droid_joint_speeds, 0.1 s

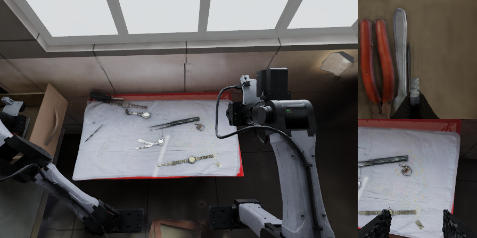R joints -1 74 87 -73 -10 -1, 295 -205 275, 48 17 -86, 8 -99 -14, 49. L joints 49 148 145 -72 1 47, 365 645 75, 18 18 -97, 3 -98 -18, 6. Camera 7 -25 821, 45 0 -89, -3 -100 -2

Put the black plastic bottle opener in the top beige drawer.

[0.00, 0.00, 0.00, 0.00, 0.00, 0.00, 0.47, 0.00, -0.12, -0.28, 0.20, 0.00, 0.01, 1.00]
